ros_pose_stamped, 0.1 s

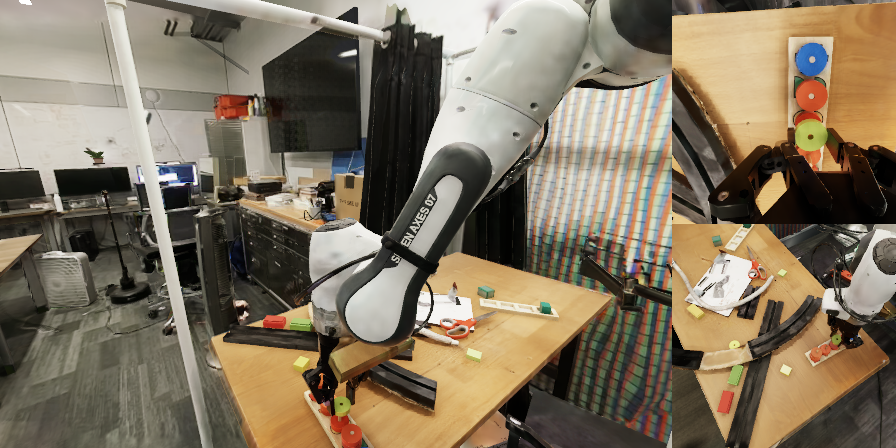R 452 148 63, -1 0 -100, 24 97 0, 36. Camera 134 463 518, 69 -68 -24, -71 -71 -3
pose: {position: {x: 0.4521, y: 0.1481, z: 0.0627}, orientation: {x: -0.119, y: -0.993, z: 0.001, w: 0.003}}
gripper: {position: 0.0358}

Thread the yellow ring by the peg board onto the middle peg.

pose: {position: {x: 0.4546, y: 0.1502, z: 0.0611}, orientation: {x: -0.120, y: -0.993, z: 0.002, w: 0.003}}
gripper: {position: 0.0001}
